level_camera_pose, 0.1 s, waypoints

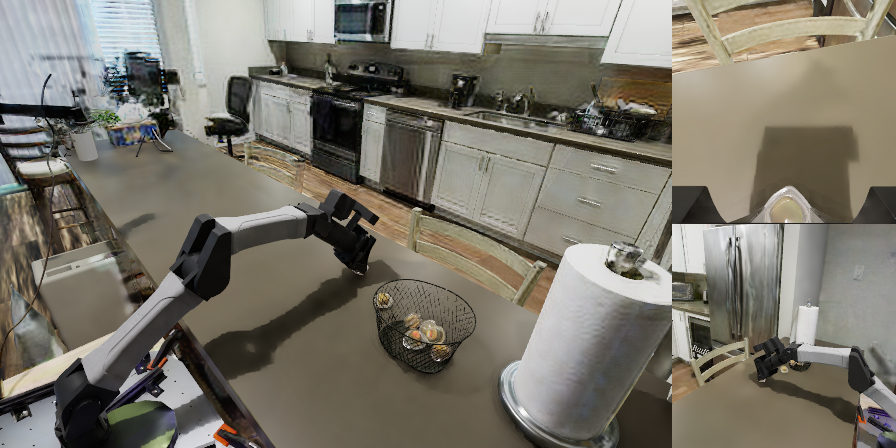R 81 558 777, 66 65 37, 49 0 -87, 36. Camera 578, 2 48 88, 100 -3 0
R520639444566565537549500413036

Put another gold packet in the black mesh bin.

R520639444566566537549500413035
